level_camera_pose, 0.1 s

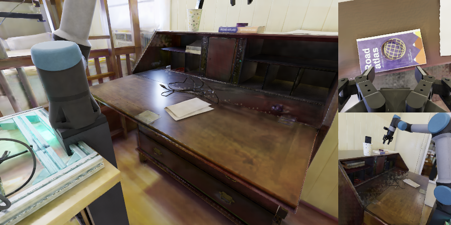R 325 -88 891, 27 94 21, 61 0 -79, 72. Camera 285, 0 47 88, 100 0 0
R581478473527594521561500421072

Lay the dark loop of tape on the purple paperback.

R579474470527594521561500421072
